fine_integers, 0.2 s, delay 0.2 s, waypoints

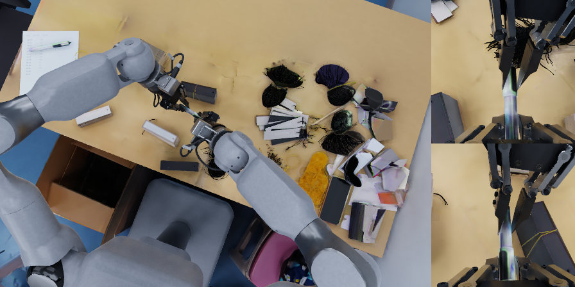R 498 56 141, 30 49 -81, 95 -18 24, 16. L 507 95 137, -9 -41 -91, -98 20 0, 13. Camera 337 -68 1137, 10 3 -99, 36 -93 0
49758,5603,14146,-21190,-18821,-8653,1555,50714,9513,13707,17519,-21563,3884,1295

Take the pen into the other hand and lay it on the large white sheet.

49725,5644,14101,-21147,-18845,-8649,4012,50747,9511,13788,17476,-21576,3900,0
